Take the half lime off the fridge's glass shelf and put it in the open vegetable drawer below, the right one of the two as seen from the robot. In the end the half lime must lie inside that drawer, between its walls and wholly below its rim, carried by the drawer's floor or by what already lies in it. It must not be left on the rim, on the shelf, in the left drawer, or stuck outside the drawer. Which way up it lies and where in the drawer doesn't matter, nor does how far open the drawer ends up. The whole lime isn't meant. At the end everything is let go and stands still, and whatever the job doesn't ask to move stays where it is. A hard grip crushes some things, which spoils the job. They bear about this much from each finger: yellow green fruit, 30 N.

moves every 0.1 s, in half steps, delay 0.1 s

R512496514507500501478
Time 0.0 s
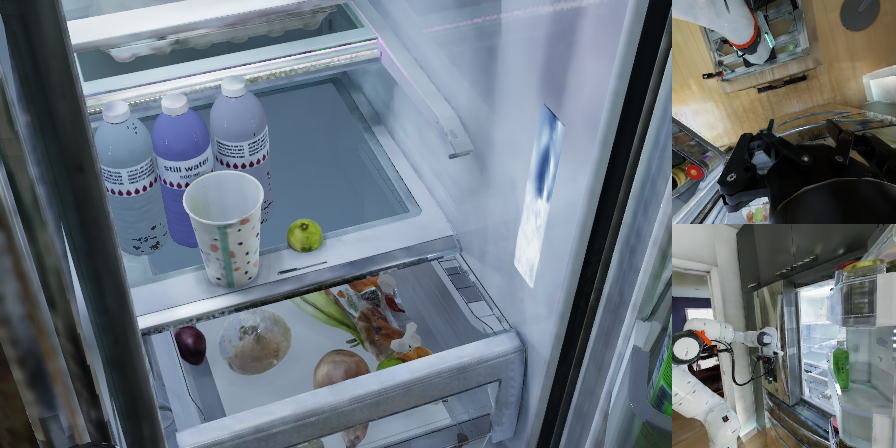C542 R476681294513598484401513498086e529602203

R522494528515498505478
R545484564531496507481
R568478593546494507492
R584472619554492506500
R590468632558490505500
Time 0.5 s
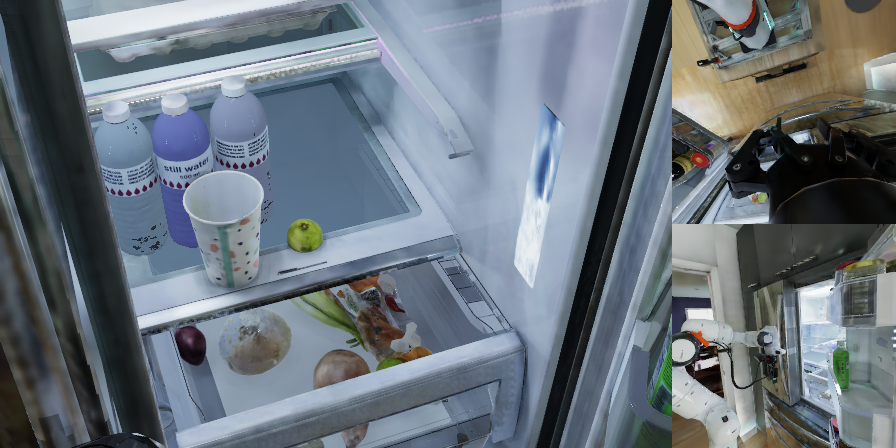C542 R481679306509600500400509499066e529603200

R585466642556490501500
R575466649555490497500
R560466655554490495500
R549466659552488494500
R535466663551486492500
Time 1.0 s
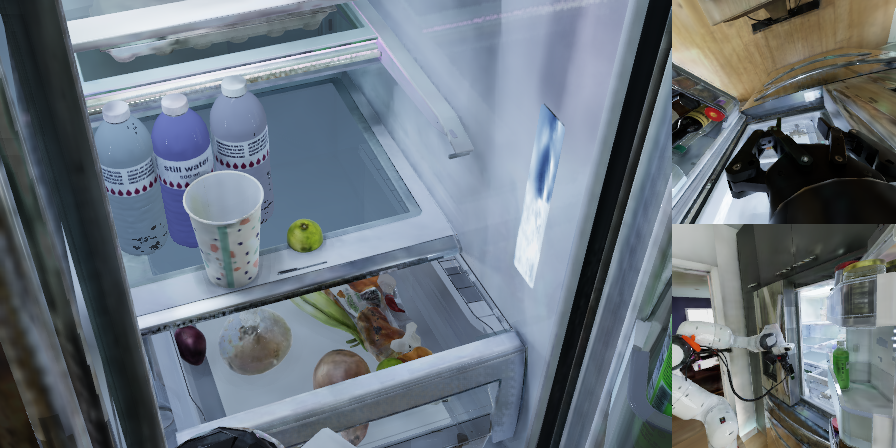C542 R494671336508592538400509498066e528603200

R527468668548484491500
R519468671546484492500
R516466673545482495500
R511462672543482495500
R508460671540482497500
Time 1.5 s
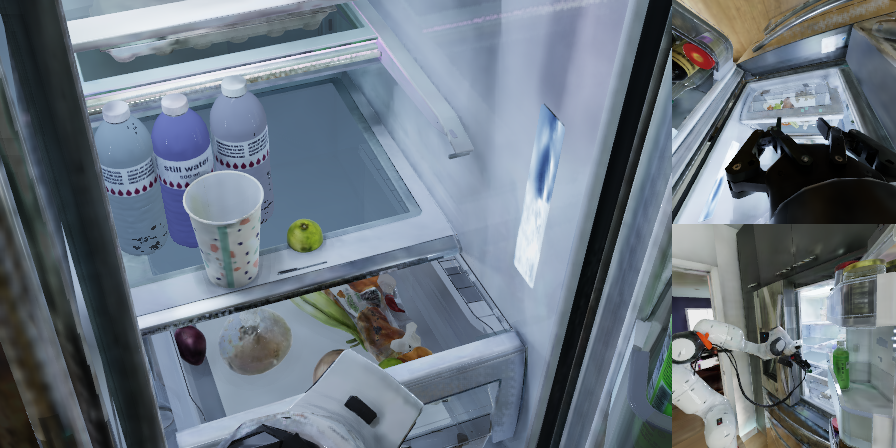C542 R497666362506578562401512494066e524600210

R506462655535482497500
R505466640529484497500
R504472613523486497500
R503474589518490497500
R502478559514492497500
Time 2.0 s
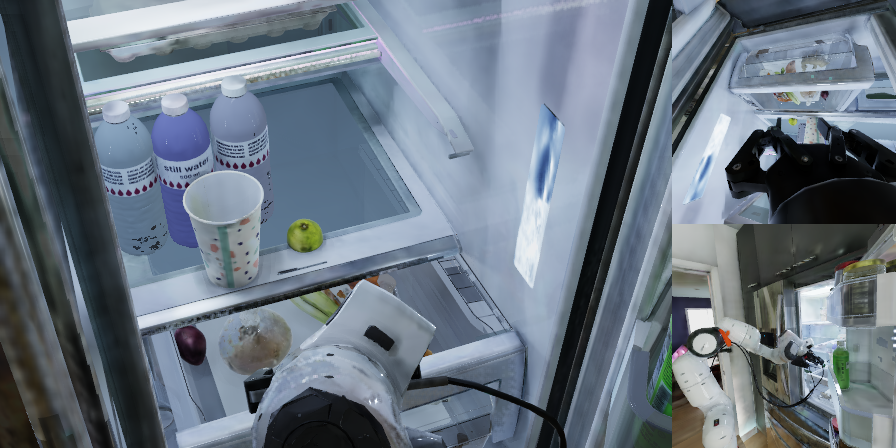C542 R498662384500566575402513489066e522598226

R502480538509494496500
R501482523507496497500
R502484516507496497500
R503484514506496498500
R503486512505496496500
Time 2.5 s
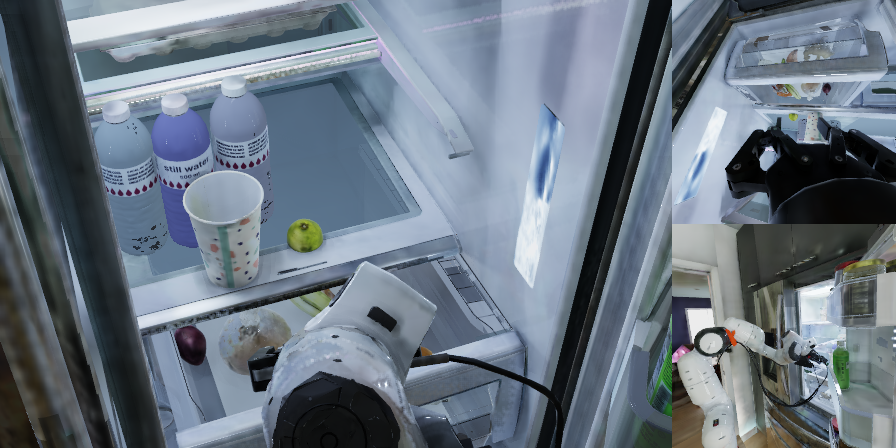C542 R498661387499565576402513488066e522598230

R503490512
R504494509
R502498506
hold
hold
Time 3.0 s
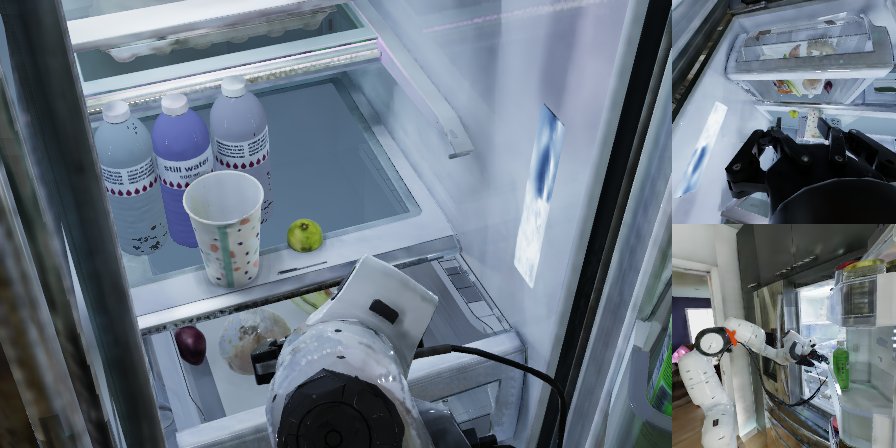C542 R498660388499564577402515487066e522598231

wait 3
R497504514498500501500
R495510530496498501500
R492522566495492504500
R489534595491488506500
R484544616490484508500
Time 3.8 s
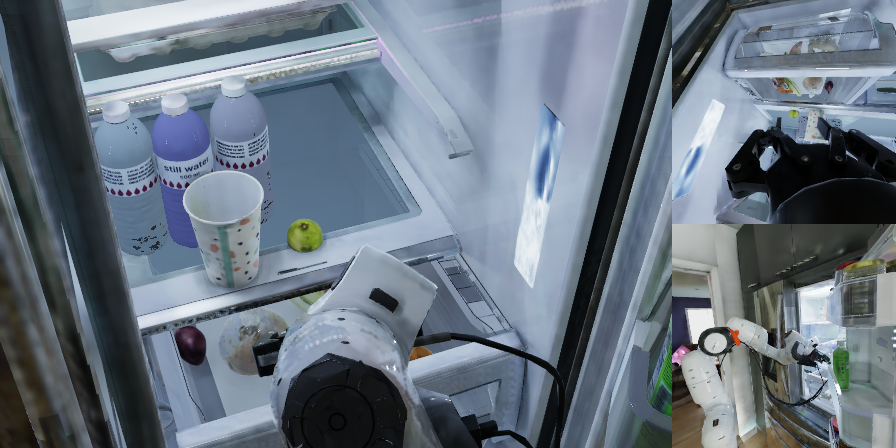C542 R499662396497565576403515483066e522599239

R477548630491482510500
R473550632493480514500
R470548630494478513500
R471544626499478513500
R469542620502478514500
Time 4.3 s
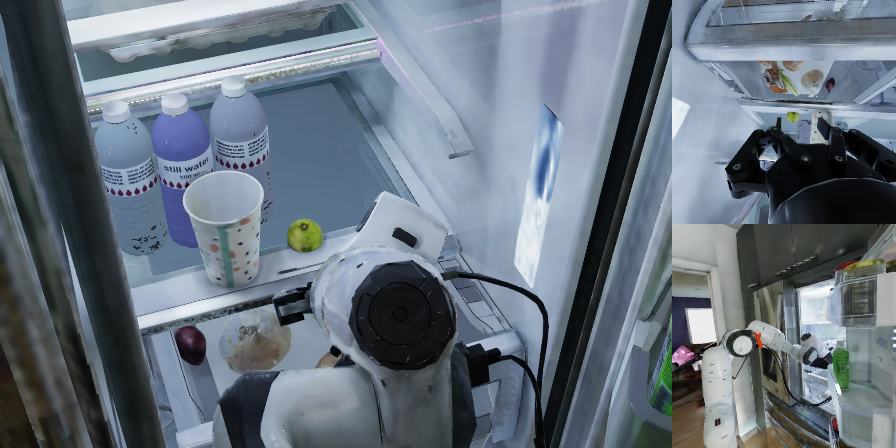C542 R498670415485567572404509472066e522604258

R469536605502478514500
R473532595504480516500
R473522573503484514500
R473514556503486512500
R472506533500490511500
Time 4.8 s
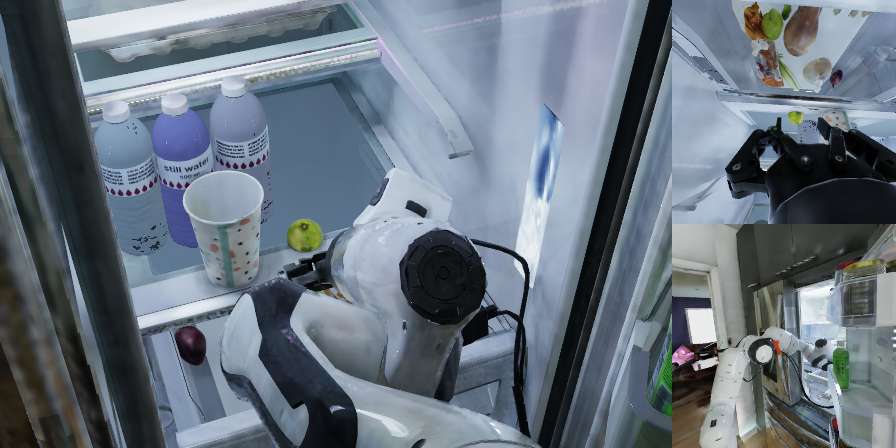C542 R497677432474564572407505463066e524612274

R472498516499494509500
R472496505497494508500
R473494498497496508500
R474496495496496506500
R475498493496496506500
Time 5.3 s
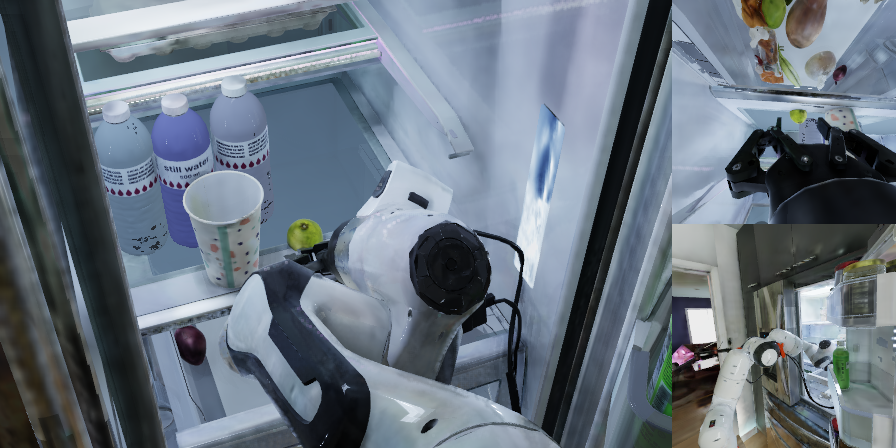C542 R496677434473563573408504462066e525614277

R480500493498496505500
R487500494
R494500496
R501502497
hold
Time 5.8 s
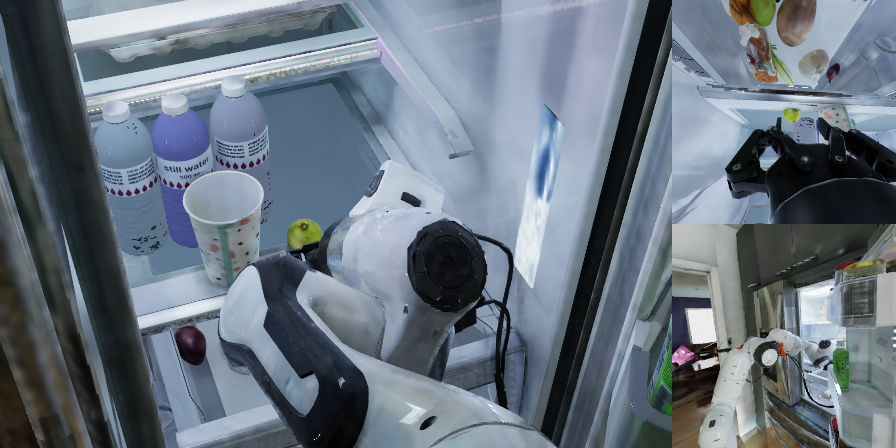C542 R493677433470563571408502460066e525614277

hold
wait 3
R499504507500498500500
R496508517501496502500
R492518538504490505500
R487526559508486510500
